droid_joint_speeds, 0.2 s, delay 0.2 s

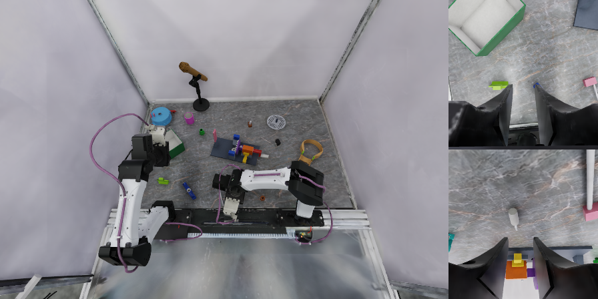R joints 74 101 64 -50 9 -93, 142 -16 53, 15 1 -99, 22 97 4, 33. L joints -1 47 59 -58 3 4, 214 294 236, 70 -6 -72, -10 -100 -1, 27. Camera -173 0 971, 50 5 -87, 1 -100 -5

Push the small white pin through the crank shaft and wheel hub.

[-0.01, 0.01, 0.02, 0.01, -0.08, 0.04, 0.60, -0.02, -0.05, -0.06, 0.08, -0.03, -0.02, 0.67]
